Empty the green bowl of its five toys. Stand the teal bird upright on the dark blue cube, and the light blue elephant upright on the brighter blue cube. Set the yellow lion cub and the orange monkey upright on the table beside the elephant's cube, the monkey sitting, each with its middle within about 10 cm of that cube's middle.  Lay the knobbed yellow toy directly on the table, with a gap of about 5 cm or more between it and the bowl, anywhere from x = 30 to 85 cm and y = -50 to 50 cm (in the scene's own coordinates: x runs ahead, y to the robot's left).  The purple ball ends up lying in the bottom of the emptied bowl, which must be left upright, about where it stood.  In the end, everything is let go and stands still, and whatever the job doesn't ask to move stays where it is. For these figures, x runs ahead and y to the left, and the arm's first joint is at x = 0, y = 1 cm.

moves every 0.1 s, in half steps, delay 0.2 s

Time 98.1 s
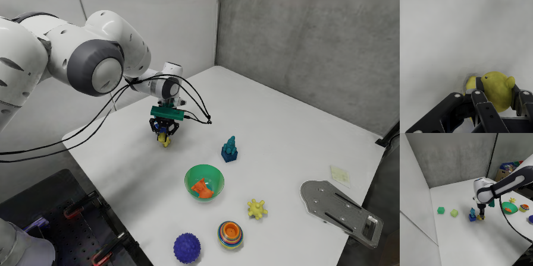C543 R463675424480593470402480503032e442543352

R503500499499500497531
R503500499499500497531
R503500499499500497531
R503500499499500497524
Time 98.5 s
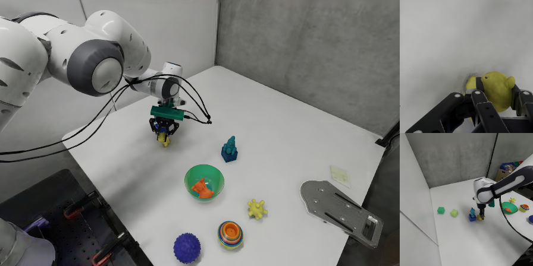C543 R463675424480593470402480503036e442543352

R503500499499500497514
R503500499499500497505
hold
hold
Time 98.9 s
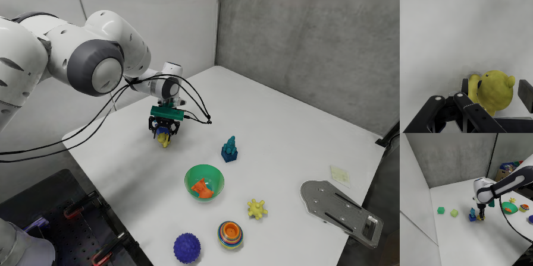C543 R462675424480593470402480503063e442543352

hold
hold
hold
hold
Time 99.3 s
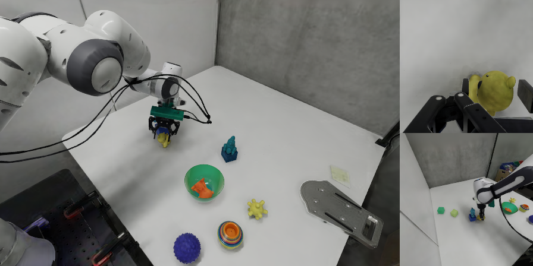C543 R463676423480593470402480502063e441543352

hold
hold
hold
hold
hold
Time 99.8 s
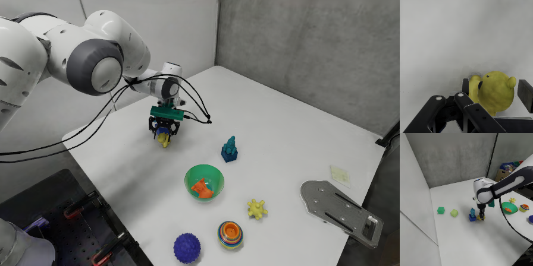C543 R463676423481593470402481503063e441543352

R504476508
R508456513
R523428507502496501500
R535408495503492503500
R558400458508484507500
R576400424511476510500
